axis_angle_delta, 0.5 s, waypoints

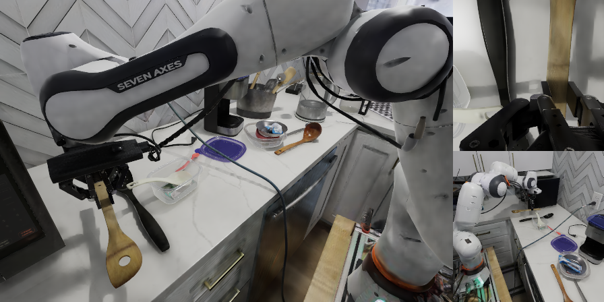R 597 341 88, -1 -1 -100, 33 94 -1, 23. Camera 157 495 478, 48 -70 -53, -80 -59 5

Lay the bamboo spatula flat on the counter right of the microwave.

position: 0.1 2.5 -4.5; rotation: 0.24 -0.13 0.96 1.1; gripper: 0.0
